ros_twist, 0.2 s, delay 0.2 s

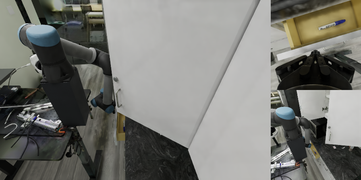R 197 335 -58, 21 -6 -98, -29 -96 -1, 1. Camera 356 -639 1037, 5 77 -64, 100 -7 0

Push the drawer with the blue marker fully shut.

twist: {linear: {x: 0.056, y: 0.001, z: -0.016}, angular: {x: -0.04, y: -0.18, z: 0.14}}
gripper: {position: 0.000}
